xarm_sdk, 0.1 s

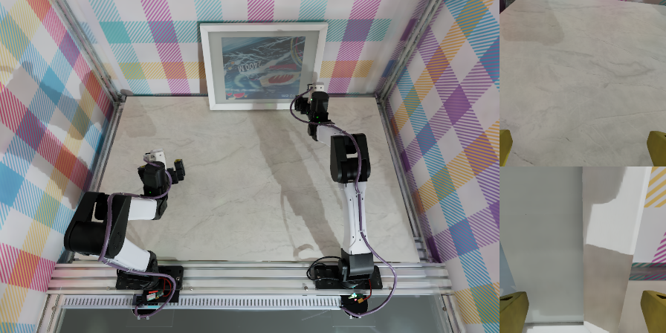R 693 -253 61, 94 -1 -33, -1 -100 0, 76. L 374 307 65, 87 18 -46, 20 -98 -1, 93. Camera -144 -10 951, 50 1 -87, 0 -100 -1
right.set_servo_cartesian([693.1, -252.6, 60.9, 180.0, -70.8, -0.5])
right.set_gripper_position(691)
left.set_servo_cartesian([373.6, 307.4, 65.3, -179.0, -62.8, 10.7])
left.set_gripper_position(850)

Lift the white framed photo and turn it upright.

right.set_servo_cartesian([699.6, -258.1, 55.2, 181.6, -70.3, -1.0])
right.set_gripper_position(681)
